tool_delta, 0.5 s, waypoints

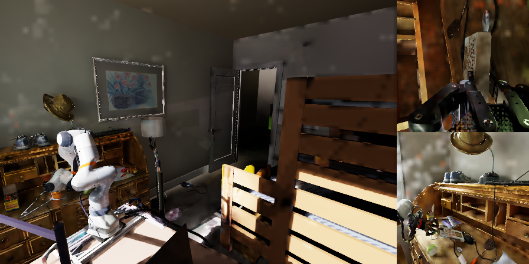R -1112 824 1516, -14 37 92, 12 93 -36, 20. Camera 919, 0 23 97, 100 0 0

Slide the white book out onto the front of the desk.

R494521510499496500538
